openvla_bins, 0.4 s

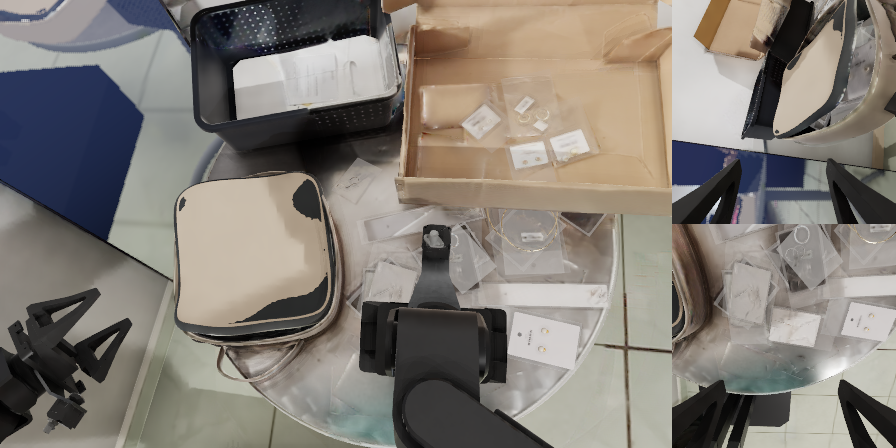R 100 121 578, 15 16 98, 99 4 -15, 89. L -283 110 674, 73 -63 28, 28 65 71, 66. Camera 750, -13 -30 -95

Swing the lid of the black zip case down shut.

128 128 128 128 128 128 228 120 132 123 128 128 128 169
